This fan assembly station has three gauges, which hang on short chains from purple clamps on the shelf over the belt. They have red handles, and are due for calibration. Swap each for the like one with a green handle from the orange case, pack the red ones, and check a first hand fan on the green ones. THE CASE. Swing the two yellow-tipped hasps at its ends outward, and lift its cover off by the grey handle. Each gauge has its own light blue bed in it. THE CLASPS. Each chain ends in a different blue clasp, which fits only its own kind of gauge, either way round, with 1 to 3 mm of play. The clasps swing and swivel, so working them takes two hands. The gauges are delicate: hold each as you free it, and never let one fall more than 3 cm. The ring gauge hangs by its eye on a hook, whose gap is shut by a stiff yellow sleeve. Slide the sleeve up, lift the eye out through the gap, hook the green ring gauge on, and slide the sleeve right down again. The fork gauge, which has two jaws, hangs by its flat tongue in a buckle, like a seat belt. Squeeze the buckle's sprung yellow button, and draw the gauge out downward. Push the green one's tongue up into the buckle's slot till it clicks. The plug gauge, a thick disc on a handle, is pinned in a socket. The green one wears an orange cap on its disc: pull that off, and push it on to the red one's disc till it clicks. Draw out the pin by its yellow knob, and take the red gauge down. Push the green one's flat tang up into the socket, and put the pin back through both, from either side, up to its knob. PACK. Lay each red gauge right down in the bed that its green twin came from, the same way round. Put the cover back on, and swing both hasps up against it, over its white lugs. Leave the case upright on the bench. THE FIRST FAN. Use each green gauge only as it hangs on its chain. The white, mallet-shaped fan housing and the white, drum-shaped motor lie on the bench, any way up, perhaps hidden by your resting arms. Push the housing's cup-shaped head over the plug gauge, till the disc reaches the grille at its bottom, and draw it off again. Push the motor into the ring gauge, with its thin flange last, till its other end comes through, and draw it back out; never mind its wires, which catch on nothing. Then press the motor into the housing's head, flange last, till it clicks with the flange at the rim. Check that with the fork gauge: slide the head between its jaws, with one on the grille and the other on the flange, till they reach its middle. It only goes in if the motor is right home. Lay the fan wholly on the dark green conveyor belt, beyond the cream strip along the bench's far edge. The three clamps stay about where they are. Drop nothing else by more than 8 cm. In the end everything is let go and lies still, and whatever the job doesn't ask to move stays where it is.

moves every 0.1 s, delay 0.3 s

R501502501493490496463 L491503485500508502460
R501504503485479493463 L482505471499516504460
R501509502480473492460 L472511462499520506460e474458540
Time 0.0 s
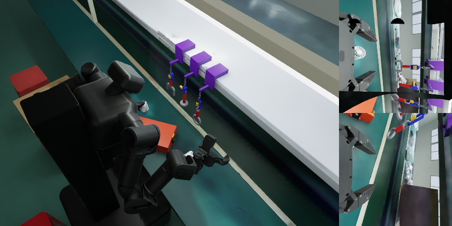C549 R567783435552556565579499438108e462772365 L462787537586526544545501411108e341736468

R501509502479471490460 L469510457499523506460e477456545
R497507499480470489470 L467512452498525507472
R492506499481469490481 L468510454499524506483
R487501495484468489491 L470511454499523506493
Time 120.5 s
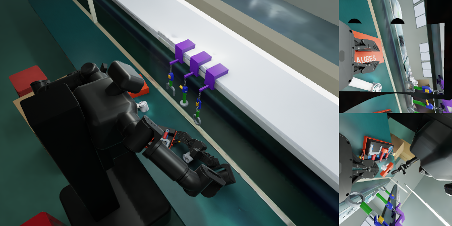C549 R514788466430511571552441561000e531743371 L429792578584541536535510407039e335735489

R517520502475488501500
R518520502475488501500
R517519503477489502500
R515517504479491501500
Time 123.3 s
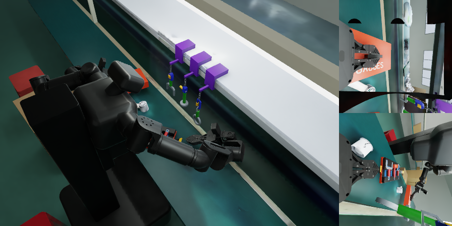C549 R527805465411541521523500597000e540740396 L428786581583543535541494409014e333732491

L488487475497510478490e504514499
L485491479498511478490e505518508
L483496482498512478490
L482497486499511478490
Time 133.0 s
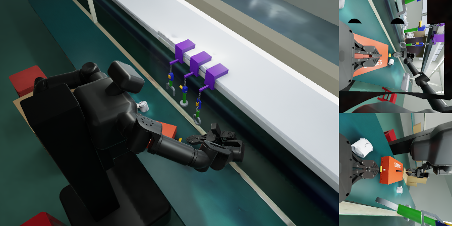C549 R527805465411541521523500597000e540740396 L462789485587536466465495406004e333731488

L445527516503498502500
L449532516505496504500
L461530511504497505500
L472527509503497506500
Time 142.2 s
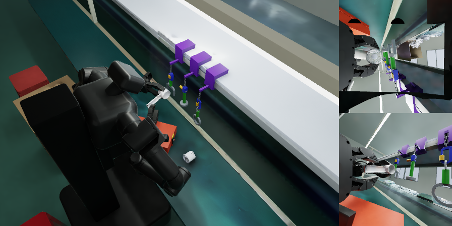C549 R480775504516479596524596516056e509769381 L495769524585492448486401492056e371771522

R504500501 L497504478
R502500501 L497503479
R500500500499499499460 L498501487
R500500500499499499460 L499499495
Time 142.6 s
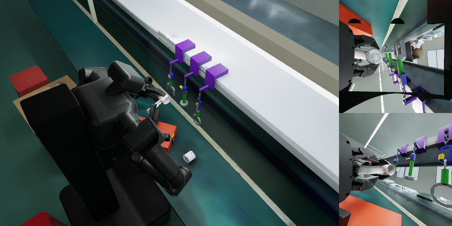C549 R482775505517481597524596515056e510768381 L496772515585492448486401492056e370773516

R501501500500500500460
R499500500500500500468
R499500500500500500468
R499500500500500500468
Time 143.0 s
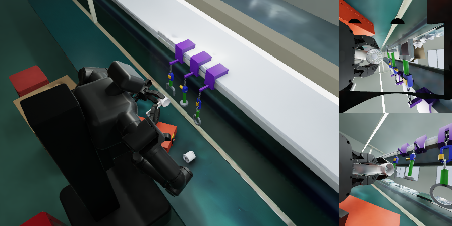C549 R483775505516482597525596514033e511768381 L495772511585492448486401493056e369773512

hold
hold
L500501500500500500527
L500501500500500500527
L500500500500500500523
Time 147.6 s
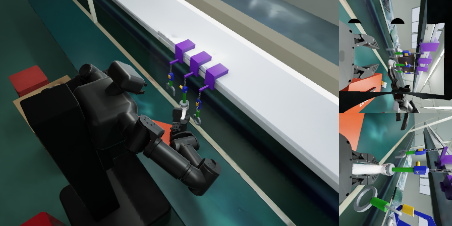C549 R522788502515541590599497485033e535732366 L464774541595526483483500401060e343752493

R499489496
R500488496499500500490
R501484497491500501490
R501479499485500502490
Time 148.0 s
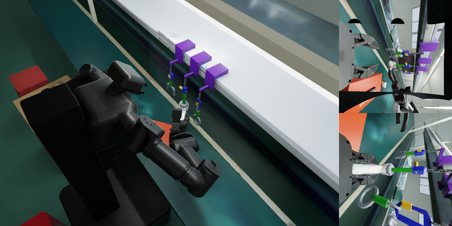C549 R521786499515541590599497485033e534730364 L464774541595526483483500401060e343752493

R502467504486499501490
R502468504486499501490
R503471505491499499490
R503476506496499498490e508494515
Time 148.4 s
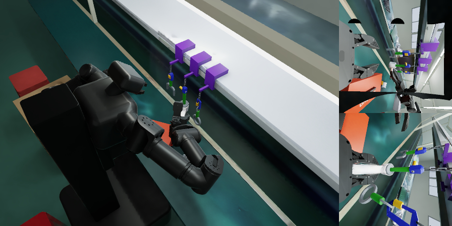C549 R521782497513557581599500484033e537725365 L464774541595526483483500401060e343752493

R502484504e504498508
R502487503
R501493501
R502496501
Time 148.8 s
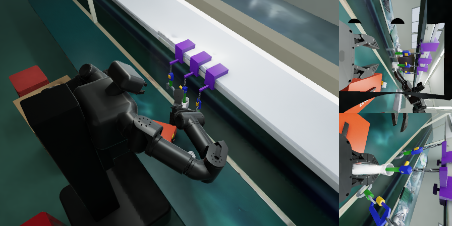C549 R521773498512567573599498485033e542720373 L464774541595526483483500401060e343752493

R502497501
R502497502
R502497502
R501497501
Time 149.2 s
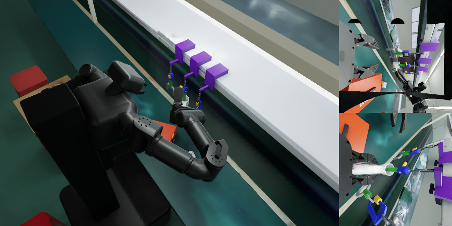C549 R521771498512567573599498485033e542719373 L464774541595526483483500401060e343752493

R501497501
R501497501
R501498501
hold
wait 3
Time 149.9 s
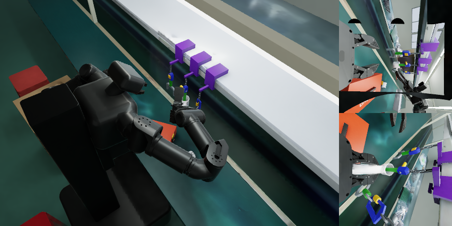C549 R521771498512567573599498485033e542719373 L464774541595526483483500401060e343752493

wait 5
R500512500
R500524500
R498534497
R496536496497500502490
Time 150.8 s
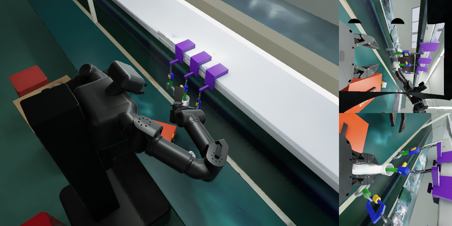C549 R521771499513566574599497485033e542720373 L464774541595526483483500401060e343752493

R496537495498499502490
R496537494
R501536468497489504490
R505530446497480506490
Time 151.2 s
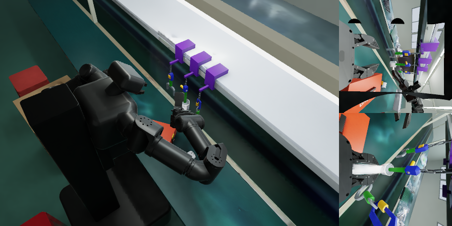C549 R522782499512565575599497486033e540723370 L464774541595526483483500401060e343752493

R513519457497490503490e478482457
R513517458497489504490
R504510472499489504490
R518515458498489504490
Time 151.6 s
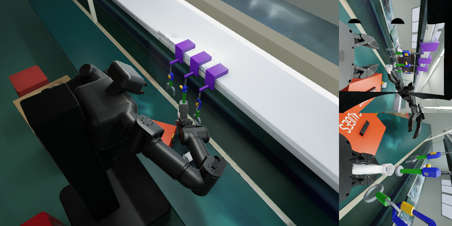C549 R522791488496566575600501504033e534720359 L464774541595526483483500401060e343752493

R512508457500480510490
R529508454498482511490
R536498465500482512490
R545493470502483512490
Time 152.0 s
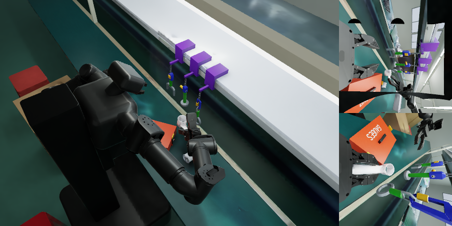C549 R525794471469564570594511531033e529715351 L464774541595526483483500401060e343752493

R552505469505491504490
R556519465508498497490
R549532459508502494490
R546538459508505492490
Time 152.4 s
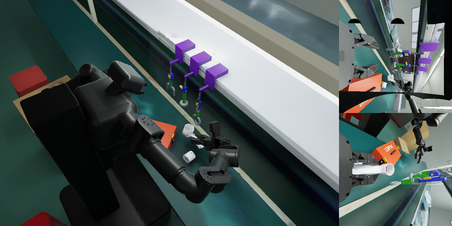C549 R539792459445556562582522553033e530716352 L464774541595526483483500401060e343752493

R538538462506505493490
R532535468505505493490e498534513
R519530480503504496490e496531512
R508527489501503499490
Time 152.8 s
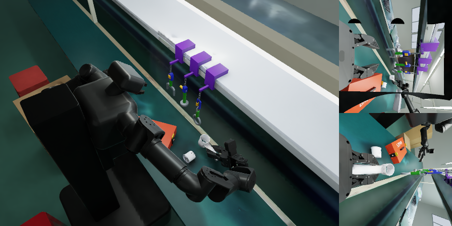C549 R560801445452552571584504554033e531723356 L464774541595526483483500401060e343752493

R502523496
R501522499
R499514499
R499506499
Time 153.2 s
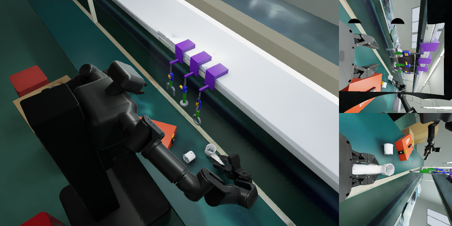C549 R567811438458551575586496551033e531734361 L464774541595526483483500401060e343752493

R500502499
R500502499
R499502499
R499502499
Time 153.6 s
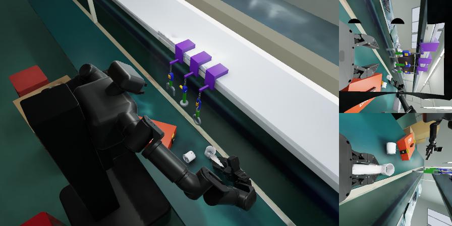C549 R567815438458551575586497551033e531738364 L464774541595526483483500401060e343752493

R500502499
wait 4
R499500500500500501523
R499500500500500500523
R500501500500500500520
R500500499500500500509
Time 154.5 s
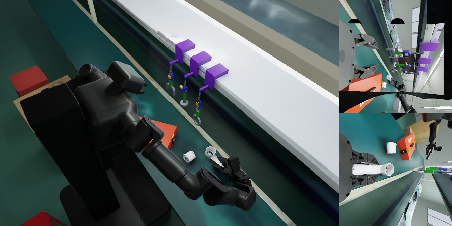C549 R567815438458551575586497550034e531738364 L464774541595526483483500401060e343752493

R504485493
R508470486
R511466483500498493506
R509468487499495486506
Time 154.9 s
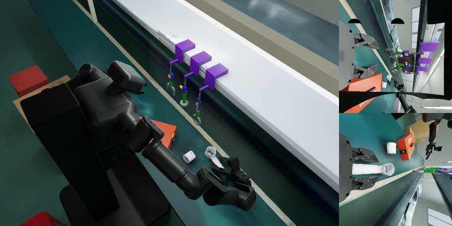C549 R567815437457551575586498551054e531737363 L464774541595526483483500401060e343752493

R504481494498490478524
R501491500498487471522
R500495503499484470516
R502494501500482470506
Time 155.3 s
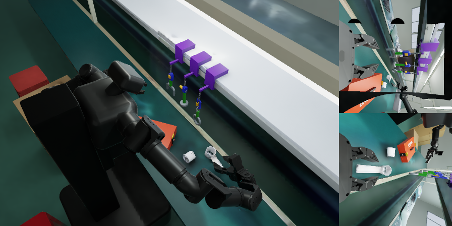C549 R570804431462561570580483558064e530726356 L464774541595526483483500401060e343752493

R502495502501481470500
R501496501501479470500
R490495503499479471500
R480493505498479471500
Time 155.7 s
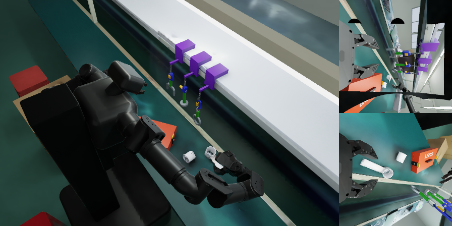C549 R569804431476575561548454575079e529719351 L464774541595526483483500401060e343752493

R466492506496479472500
R458493507495480472500
R449493507494480473500
R442494507493480474500
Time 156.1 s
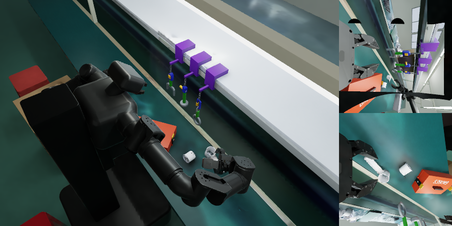C549 R562804432494585553500447585079e523708345 L464774541595526483483500401060e343752493

R441495507493481474500e483466493
R438495508493481475500e491474499
R442497505493483479500
R449498506494486483500
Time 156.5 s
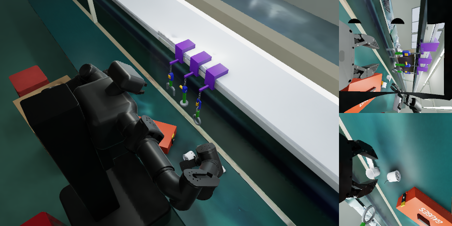C549 R546802434514588546461462584079e515696339 L464774541595526483483500401060e343752493

R471500503497493492500
R486500503
hold
hold
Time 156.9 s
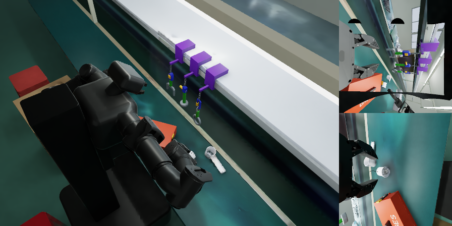C549 R527801436532585543435486575079e514692338 L464774541595526483483500401060e343752493

hold
hold
R501513504500503499500 L518498483497508500486
R501527509500505499500 L536497467495515500486
R496530510500503502500 L548493457494519500483
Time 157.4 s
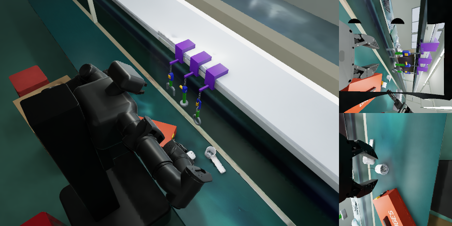C549 R525801436531585543434486574079e515693339 L464774541595526483483500401060e343752495

R499526507 L551492452493520500489
R503523506 L549487449495516497494
R503523505 L546486448495512496500
R501514503500501500460 L541481444496507494500
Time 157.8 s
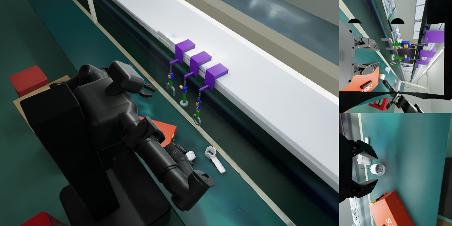C549 R526810439533584542438486577079e519704341 L479774528589525462463491408044e349757509

R499505500500501500460 L538477442498503491500
R498501500500500500460 L539478442498497489500
R499500500500499500460 L542479445498493489500
R499487500500500500460 L550491458499487489500e532527468
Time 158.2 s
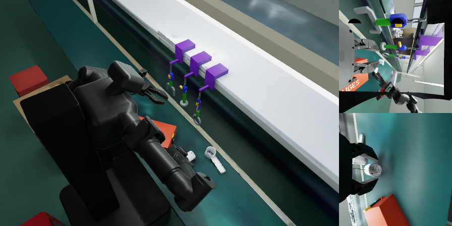C549 R527816441534584542438486578064e522710343 L498769507585517450451489414041e362766519

R500475500500500500460 L558503474500482488500
R504468513509503504490 L551514484499484492500
R507469525517506508490 L541515491500486494500
R509479530522508511490 L522508497500492497500
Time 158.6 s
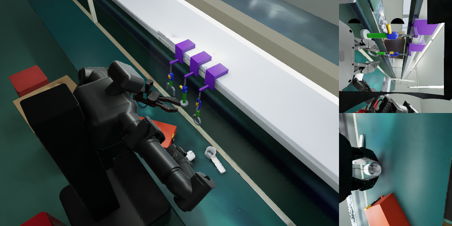C549 R526814440533585541439486578057e521709342 L518764491594503466466498406041e373776509

R508488533525509513490 L507503496e506501510
R504492530524510515490 L501499500e501499518
R498490531524509516490
R494485532524508516490
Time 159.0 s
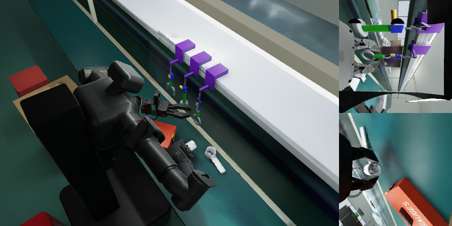C549 R528803452526575561450457575057e519703341 L531768488598496482482499402041e383781499

R491481532524507517490
R491476532524508519490
R493474532523509521490 Le501499511
R494478528520507518490 Le501499513
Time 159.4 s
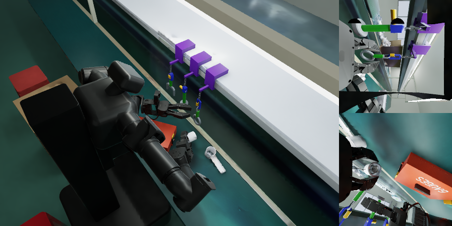C549 R527796465520554582474422557057e521710342 L531768488598496481481499402040e384781503

R496481524516505514490
R498491513508503507490
R499496505
hold
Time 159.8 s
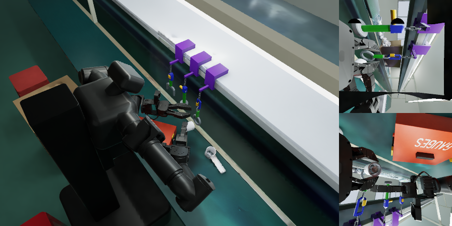C549 R525786478518531593504405531057e523719345 L531768488598496482481499402040e384781505

hold
hold
hold
hold
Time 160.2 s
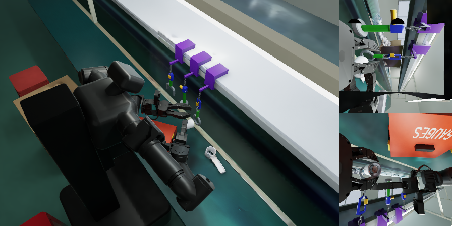C549 R524785480519528594508404527057e524721347 L531768488598496481481499402040e384781506

hold
L512498498501501502500
L523497495502502504500
L525494494
L523495494
L513499496500500500460e515501509
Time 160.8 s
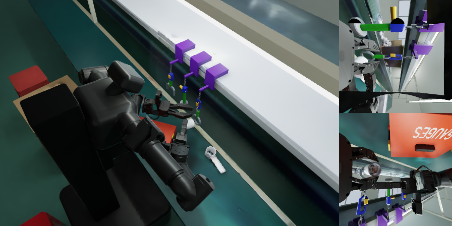C549 R524785480519528594508404527057e524721347 L535769488598499481481500402040e386782507

L504499498500500500460e506499512
L500500499501501500471
L500500499500501500483
R502500502500502500490 L500500500500506500483
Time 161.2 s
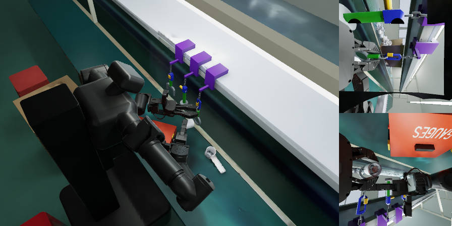C549 R524785480519528594508404527057e524721347 L542767486598500480480500402024e395783508

R504500505500505500490 L500500500500511500483
R504500506501506501490 L501500504501510500490
R503501506501506501490 L501500503501510500490e509495521
R502502503500504500490 L501500502500506500490e506497514
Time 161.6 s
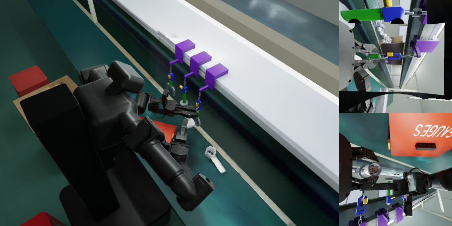C549 R525784481521527594508404526057e524722347 L541767485596500473473499404018e396782512

R498502501 L502500503
R499502499
R500502499
R500502499
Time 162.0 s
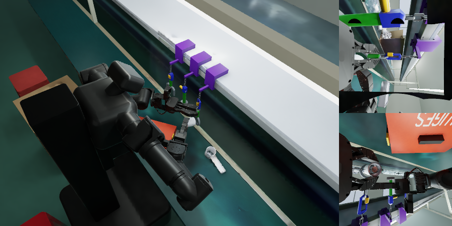C549 R526784483527526593510403524057e524727349 L542767486593500463463500407018e398781518

R500502498
R500502499
hold
hold
hold
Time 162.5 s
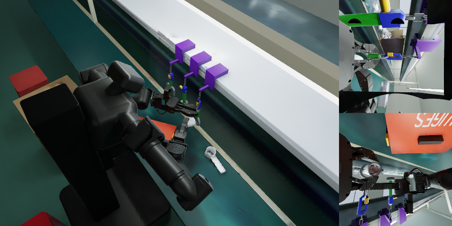C549 R526784483527526593510404524057e524727349 L542767486593500463463500407018e398781518

R503500501
R505500502
R506499503
R506498504
R506498504
R506498504501501500490
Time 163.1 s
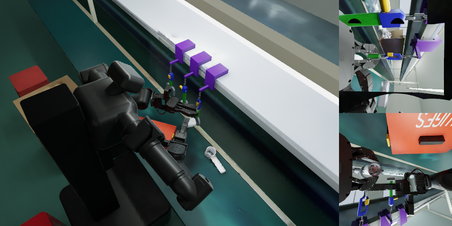C549 R527785483527527592510404525057e524727349 L542767486593500463463500407018e398781518

R504495503
R502492502
R502493501
R502494501
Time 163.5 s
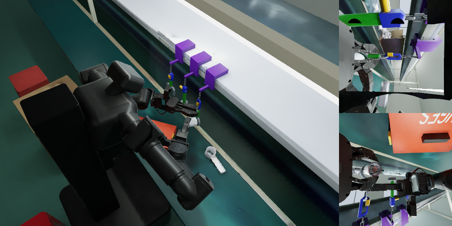C549 R529785484528527592511404525057e525727350 L542767486593500463463500407018e398781518

R502492501
R502492501
R503495502503500495490
R504497503505499491490
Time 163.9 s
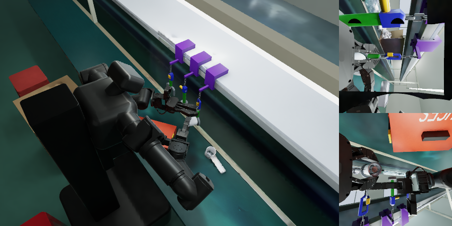C549 R529783484528527592511404525057e525727350 L542767486593500463463500407018e398781518

R503500503505500490490 L499502499
R502502503504500490490 L499502499
R503502503503500494490
R505501503502500497490
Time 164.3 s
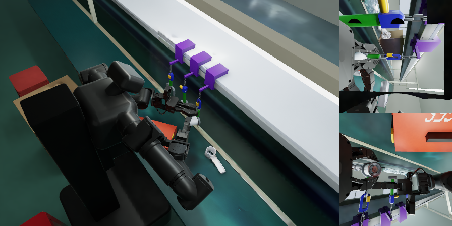C549 R530783484530521593503402522057e525728350 L542767486593499463463500407018e398781518

R506500503
R505499503
R505499504501500498490
R505500504502500497490
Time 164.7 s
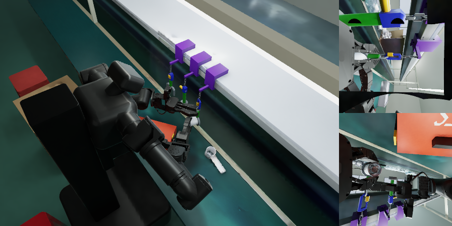C549 R532784485531516594495402518057e525732352 L542767486593500463463500407018e398781518

R506500504
R505500503
R503500502
hold
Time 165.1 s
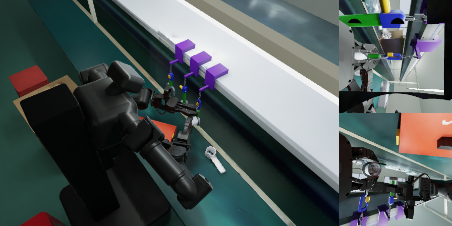C549 R534784486532514594493402517057e525733353 L542767486593500463463500407018e398781518

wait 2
R494500498
R487500495
R481500493
R479501492
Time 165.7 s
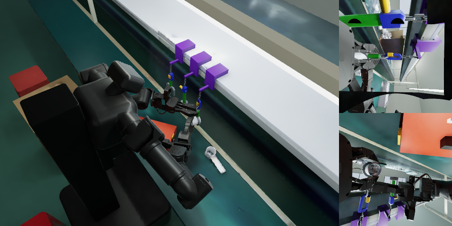C549 R534784486532513594492402517057e525733353 L542767486593500463463500407018e398781518

R485499478498497507490 L501500501501499500523
R490497463495496514490 L501500501501499500523
R505491451492495519490 L500499501500500500519
R513486446491493524490 L500498501500500500508
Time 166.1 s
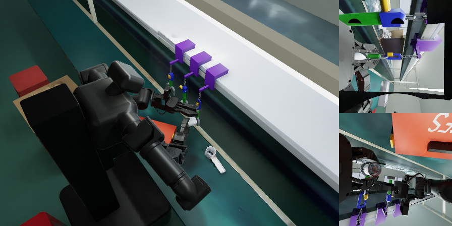C549 R527784482530514594494402517057e523730350 L542768485593500463463500407019e398781518

R525482450491494522490 L485498508
R528483456490495523490 L469499514
R531483467488497523490 L455502513499503505507
R533483476488498522490e499478505 L448502509498506510507
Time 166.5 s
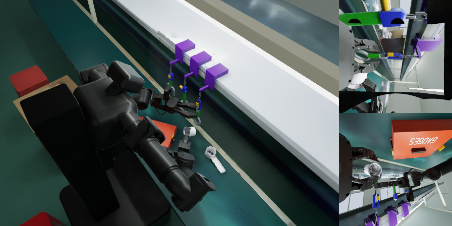C549 R527782463513533593525408530057e519703341 L541767486593500463463500407039e396780519

R533488485487498522490e509493508 L441502511498508515513
R532498488485498523490 L438504512498510518510
R532504496486499522490 L447509527502508515507
R533510499485500521490 L457516542505505511500
